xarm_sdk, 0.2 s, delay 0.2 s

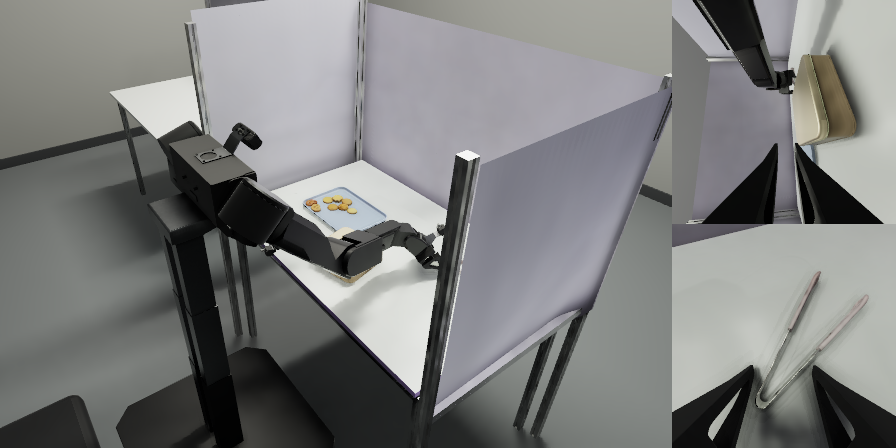R 658 -183 15, 62 -25 -74, -38 -93 0, 66. L 292 95 110, 80 -59 -8, -7 3 -100, 18. Camera -396 -1059 1075, 49 67 -56, 81 -59 0
right.set_servo_cartesian([658.3, -182.7, 15.3, -180.0, -42.0, -22.2])
right.set_gripper_position(560)
left.set_servo_cartesian([291.7, 94.5, 109.6, -94.5, -0.9, -126.5])
left.set_gripper_position(155)

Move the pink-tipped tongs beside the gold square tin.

right.set_servo_cartesian([658.4, -183.0, 15.0, -180.0, -42.0, -22.2])
right.set_gripper_position(220)
left.set_servo_cartesian([291.6, 94.4, 109.4, -94.5, -1.0, -126.5])
left.set_gripper_position(151)
